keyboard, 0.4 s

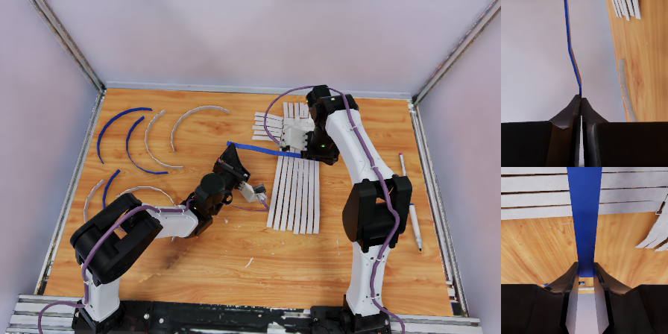R 229 766 371, 5 100 -1, 14 0 99, 14. L -52 744 395, 45 17 88, -24 97 -7, 1. Camera 855, 0 91 41, 100 0 0

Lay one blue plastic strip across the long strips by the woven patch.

R> d26 w5 x14 L> d28 f1 w6 x1
